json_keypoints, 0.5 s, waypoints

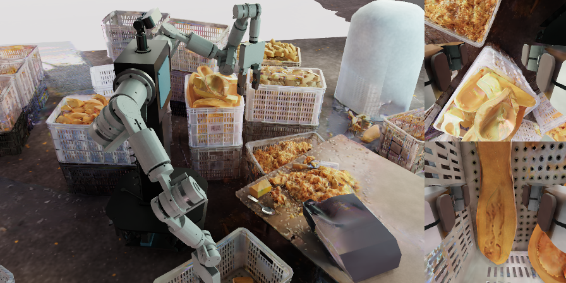R 333 -478 97, 4 7 -100, 64 -77 -3, 101. L 456 417 723, -4 2 -100, -71 -71 2, 102. Camera 456 -1499 1675, -9 82 -56, 99 10 0
{"right": {"points": [327.5, -487.0, 216.2, 293.9, -431.9, 98.3, 371.6, -524.6, 94.9]}, "left": {"points": [461.6, 414.2, 843.3, 413.1, 373.4, 724.5, 499.4, 459.6, 722.3]}}

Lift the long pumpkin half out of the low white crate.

{"right": {"points": [325.5, -489.3, 206.2, 292.3, -434.0, 88.3, 369.7, -526.8, 84.9]}, "left": {"points": [461.8, 413.7, 843.4, 413.5, 372.8, 724.6, 499.8, 459.1, 722.5]}}
